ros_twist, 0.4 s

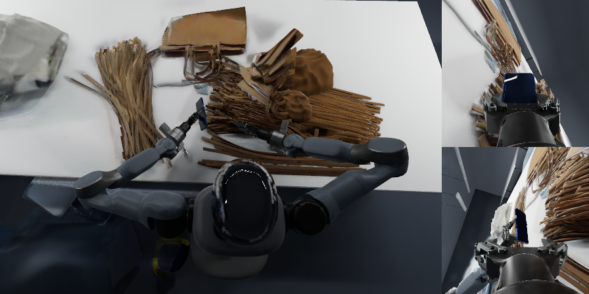R 441 -16 199, 42 88 -22, 14 -30 -94, 103. L 557 171 135, 81 -51 -28, 0 -49 87, 82. Camera -22 38 1215, 33 2 -95, 1 -100 -2

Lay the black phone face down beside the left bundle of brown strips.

right_twist: {linear: {x: 0.006, y: 0.126, z: -0.020}, angular: {x: 0.39, y: 0.19, z: 0.08}}
right_gripper: {position: 0.103}
left_twist: {linear: {x: -0.073, y: -0.043, z: 0.052}, angular: {x: -0.64, y: -0.05, z: 0.22}}
left_gripper: {position: 0.041}
